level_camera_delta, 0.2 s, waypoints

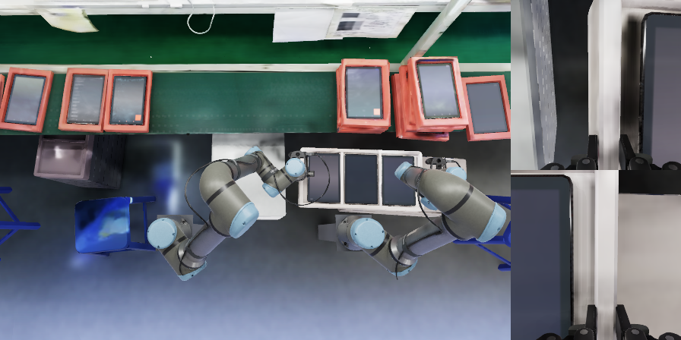R 770 1740 236, 0 100 9, 100 0 -3, 19. L 198 1748 263, 21 98 5, 98 -21 -3, 21. Camera 1652, -1 99 16, 100 2 0

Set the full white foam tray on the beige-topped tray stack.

R515507497500500500482 L515507500500500500479
